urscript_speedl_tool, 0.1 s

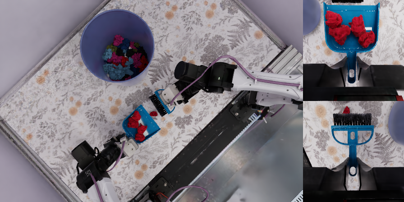R 106 850 72, -48 83 -28, -54 -3 84, 18. L -107 855 -107, 55 65 53, 61 12 -78, 21. Camera 970, 0 100 4, 100 0 0

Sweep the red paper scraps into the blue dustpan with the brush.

speedl(in_tool([0.008, 0.003, -0.005, 0.00, 0.00, 0.00]), a=5) # right
rq_move(255) # right
speedl(in_tool([0.000, 0.000, 0.000, 0.01, 0.04, -0.02]), a=5) # left
rq_move(255) # left
